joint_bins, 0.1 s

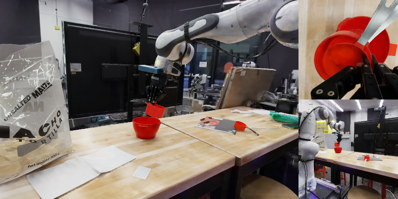R joints -1 11 5 -99 13 116 87, 642 100 158, 9 24 -97, 99 2 10, 8. Camera -7 616 330, 78 -60 -17, -60 -80 4

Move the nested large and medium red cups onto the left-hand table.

128 127 128 127 127 123 115 1
